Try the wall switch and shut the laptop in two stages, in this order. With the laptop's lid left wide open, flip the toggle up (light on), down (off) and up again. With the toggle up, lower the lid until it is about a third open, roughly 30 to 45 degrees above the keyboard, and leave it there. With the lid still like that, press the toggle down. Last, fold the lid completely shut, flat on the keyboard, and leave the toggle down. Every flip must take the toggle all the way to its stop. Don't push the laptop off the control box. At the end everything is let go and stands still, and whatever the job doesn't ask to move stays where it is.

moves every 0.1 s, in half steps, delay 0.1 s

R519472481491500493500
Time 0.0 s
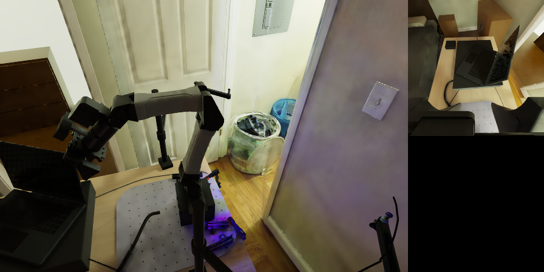C538 R405633378427568488482498598075

R537446464483502487500
R577418435477496481500
R617418408475488473500
R658440402477478470500
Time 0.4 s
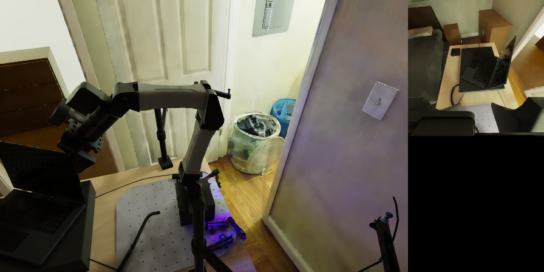C538 R408618372424563482481505598075

R680452415480474467500
R696460438483468473500
R698460453487466478500
R701468473486458480500
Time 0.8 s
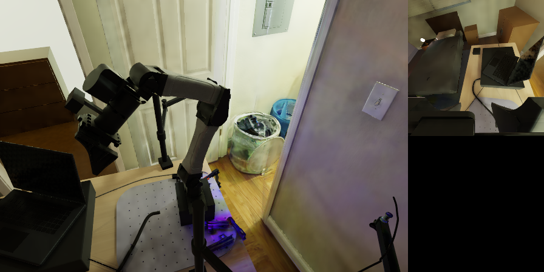C538 R432604354432561459462519590075

R698472491486454485500
R684480518485452486500
R673482531486450488500
R649488546485448486500
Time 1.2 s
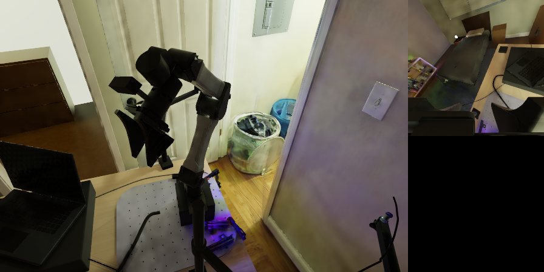C538 R465593349452552430434531568075

R632490549485448486500
R606496555485450483500
R599498552486444480500
R576500548489452478500
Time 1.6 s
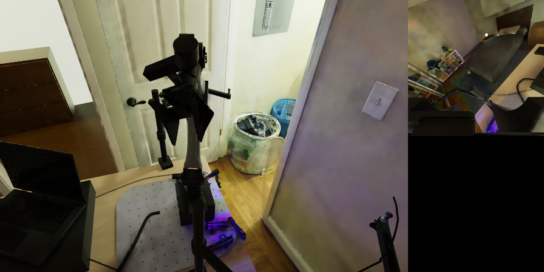C538 R489586356484538409416543533075

R582500544490442476500
R574498535493442474494
R563494527492450472494
R566482524493448469500
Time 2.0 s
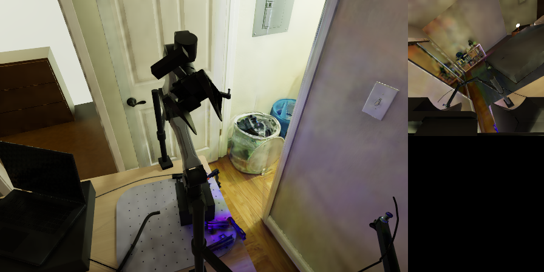C538 R503583366524528407417555495068

R567476523495450465500
R576468525499448463500
R581466526503448463500
R590460532508446463500
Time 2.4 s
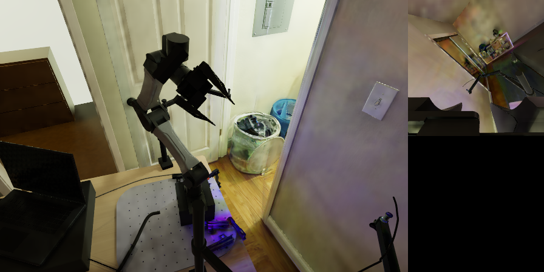C538 R514578372558516420434567465069

R599456541511442463500
R608452552516442465494
R620450561520440467494
R638452574525436471500
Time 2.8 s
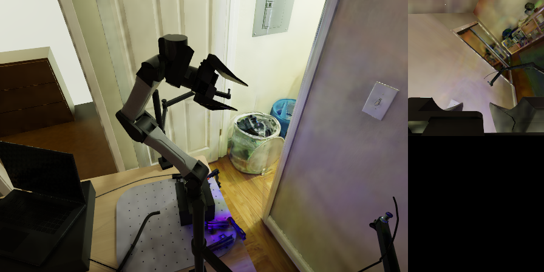C538 R526569380582504443462578450062

R660458591529428475500
R676468602534434482500
R679472588534450487500
R682482605535448488500
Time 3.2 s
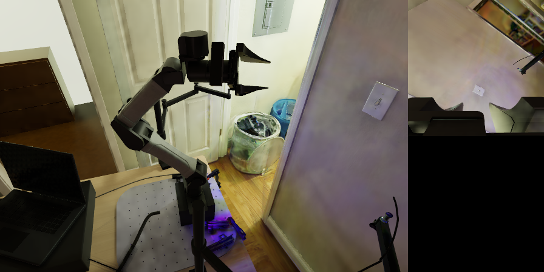C538 R548561395598496479493587451063

R680492616534446491500
R676510618535448495500
R674524615534450498500
R673546601533454504500
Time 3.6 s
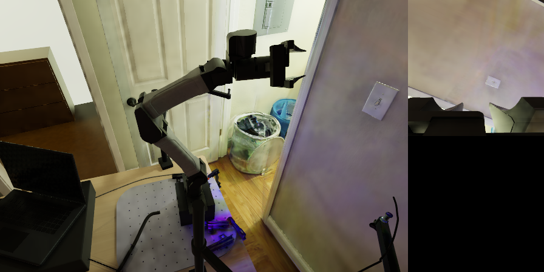C538 R578561412600496503505593465063

R670560592531458505500
R662574575529462506500
R658582564529466506500
R650590543527470507500
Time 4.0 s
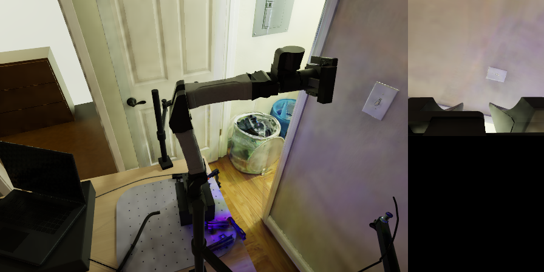C538 R607574424598501520504598478063

R645594524527474507500
R638602501526480508500
R635612484524484509500
R616608479521486511500
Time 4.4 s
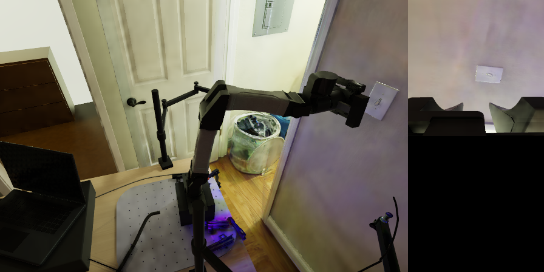C538 R630593428595505531498599490063

R598600481518488510500
R573576489514490508500
R559554497512492504500
R538532501508494502500
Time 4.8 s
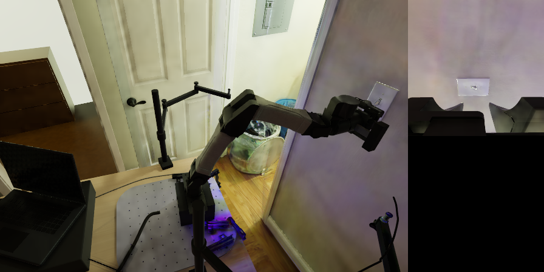C538 R645608424594508534493600496063

R523524503507496500500
R512526500505498504500
R512530500505498504500
R512534500504498507500
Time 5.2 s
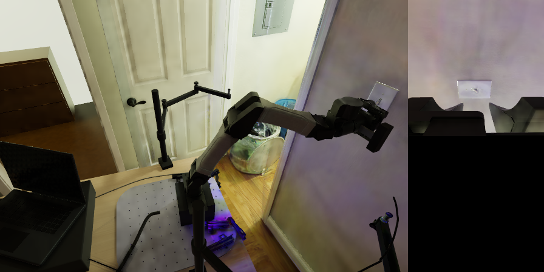C538 R648607425593505536496600498063

R512536500502498508500
R511536498502498508500
R508532498502498508500
R505518497
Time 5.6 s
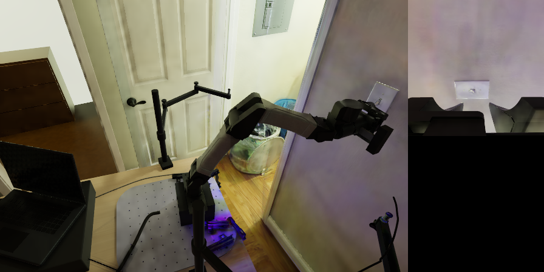C538 R649610425593506536494600499063

R501504497
hold
hold
hold
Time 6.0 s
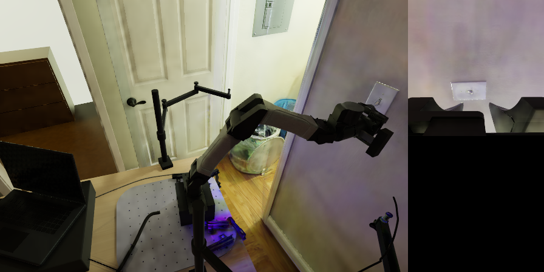C538 R649611425593507537493600500063

R516496523
R529494541
R537496550
R529510552499502505500
R530522545499504510500
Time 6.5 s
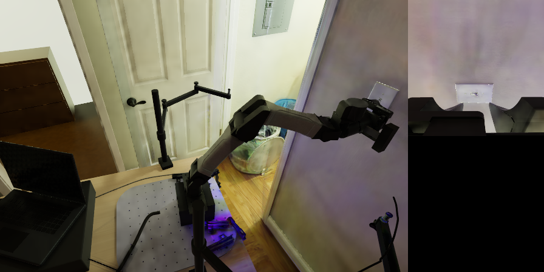C538 R653607428592502538498600500063

R532524530498506513500
R535522519498508513500
R525524511497508511500
R525514515499506510500
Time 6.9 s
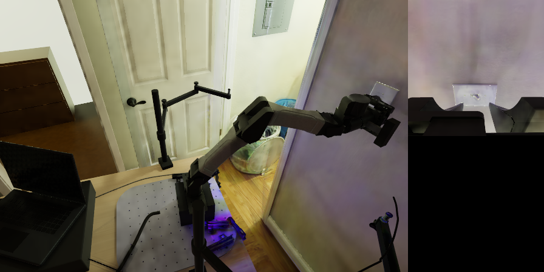C538 R657606432592502538497600500063

R530506522499504510500
R525506522499504510500
R514516520498504513500
R507528515498504513500
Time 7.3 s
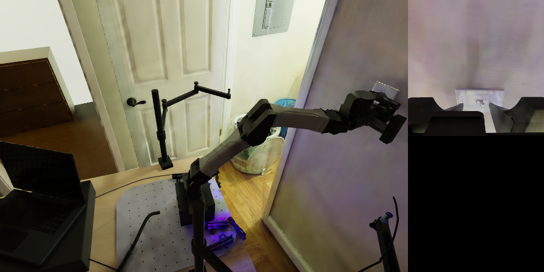C538 R660603433593501538498600500063

R507532512498504513500
R507530512497504511500
R507528512499504510500
R506524510498504508500
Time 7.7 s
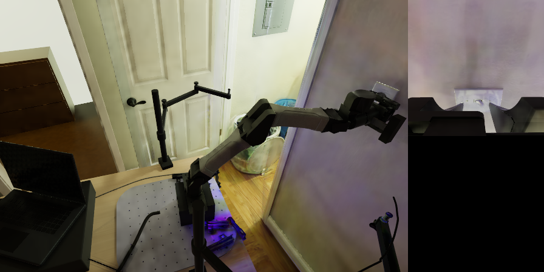C538 R661604433593504537496600500063

R504516507499502505500
R501506502
hold
R501494497
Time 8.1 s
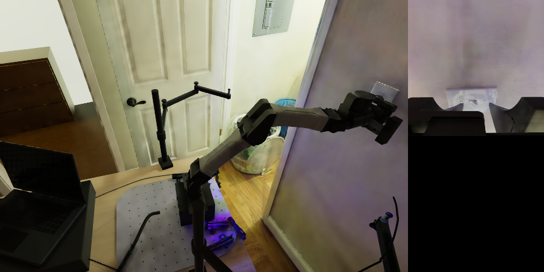C538 R661608435593508536492600500063

R501492497
R499494498
hold
hold
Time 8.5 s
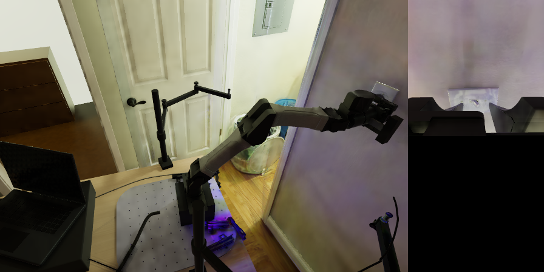C538 R661607435593507536492600500063

R499486498501500497465
R501472497501500495465
R496456498504500488479
R490446495509500480500
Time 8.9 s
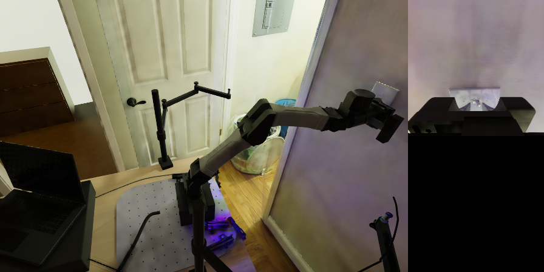C538 R661606435593507536493600500025

R486432492514500473505
R480420491515500467500
R480426491513500471500
R480428491511500472500
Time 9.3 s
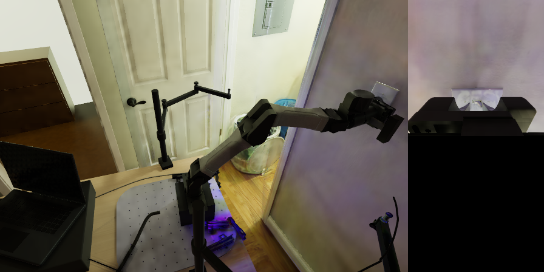C538 R661605435593502536497600502028

R480428491509500476500
R480428494509500476500
R480428494508500479500
R480428494508500479500
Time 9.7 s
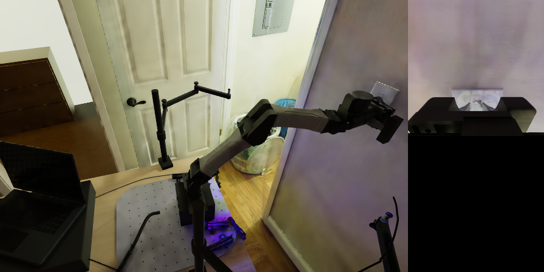C538 R662605435593501536498600503028

R480430494508500479500
R481430495505500478500
R479432496504500479500
R482432497503500482500
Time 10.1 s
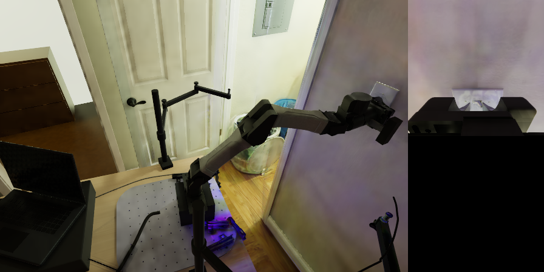C538 R662605435593499536499600505028

R482434497501500483500
R482436497502500485500
R483440499502500485500
R485446498501500486500
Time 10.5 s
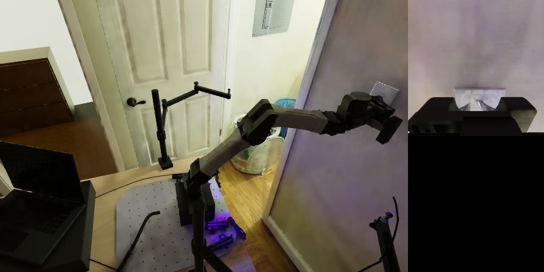C538 R661602435593497536501600506029

R490460499500500488500
R496476500500500493500
R496476500500500493500
R485504495497500502513
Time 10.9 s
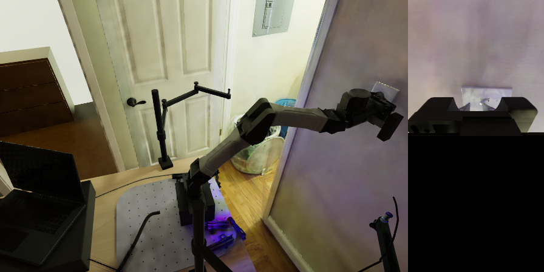C538 R660599434593494536503600506030

R473528490492500510513
R476534491491500512507
R499592494489500528515
R533654497487500540519
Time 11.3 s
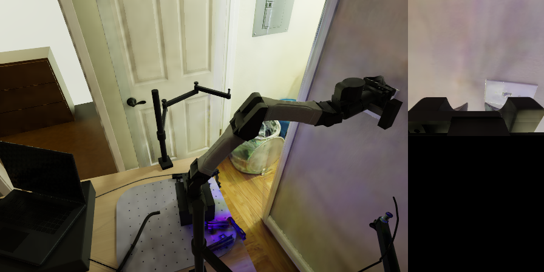C538 R651581434591480536519598508046

R561714501487500557509
R573736501487500564500
R571730502486500562500
R568722501485500560500
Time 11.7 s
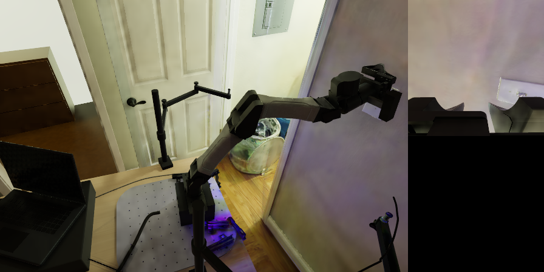C538 R648576433590475536524597508060

R568722501487500559500
R567712502487500559500
R561694505489498556500
R548664506492498549500
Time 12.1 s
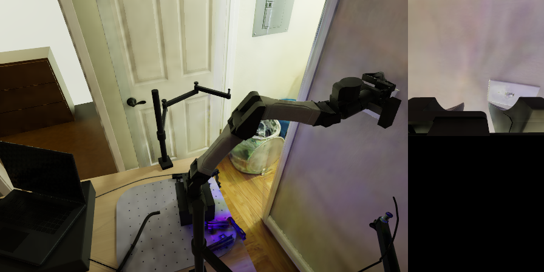C538 R652585432592482535517598505060

R532640506494498544500
R515610505494498536500
R505568504497500525500
R508538505497500518500
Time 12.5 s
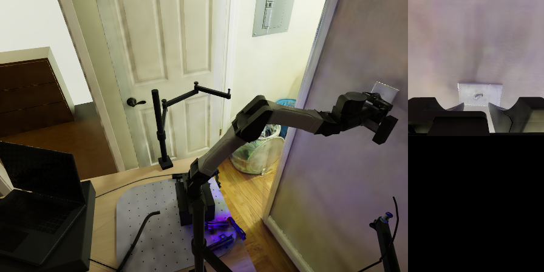C538 R656604433593499536501600501060

R514522508497500518500
R519510512498500515500
R524498513498500513500
R521488515499500510500
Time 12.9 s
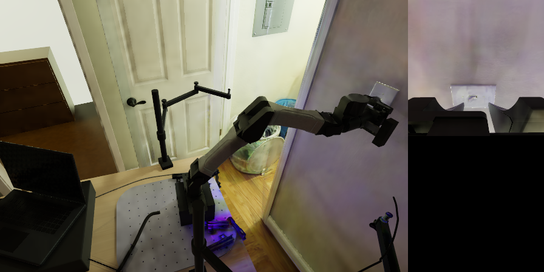C538 R658607433593503536497600500060

R520484514501500509500
R512490512501500509500
R507500512501500509500
R502506511502500511500
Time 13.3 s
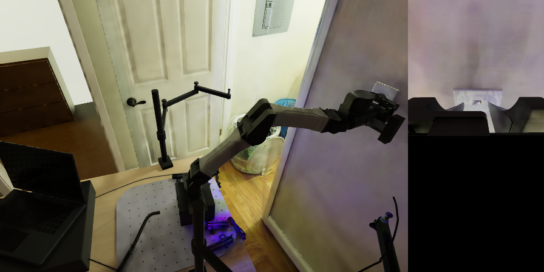C538 R661604433593503536497600499060

R502506511501500509500
R502502511501500509500
R502500511501500509500
R502500511501500506500
